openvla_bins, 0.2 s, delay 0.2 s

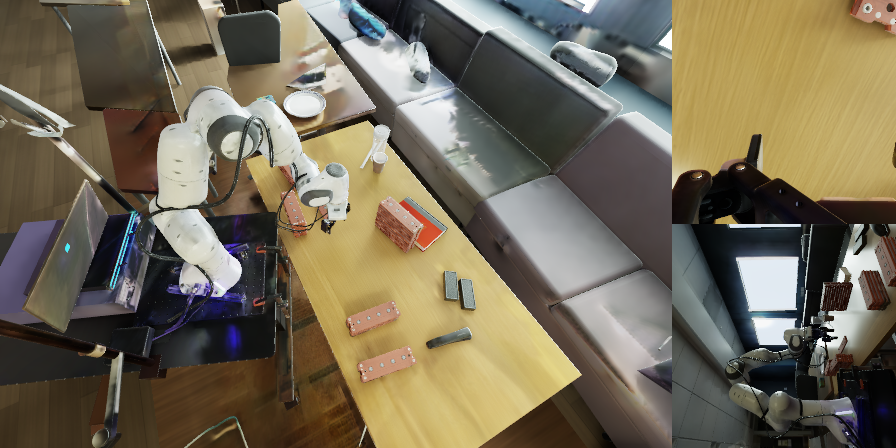R 0 9 1260, -1 54 84, 68 -62 40, 89. Camera 1173, 1 -54 -84

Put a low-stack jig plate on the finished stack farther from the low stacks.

120 112 144 128 135 141 254
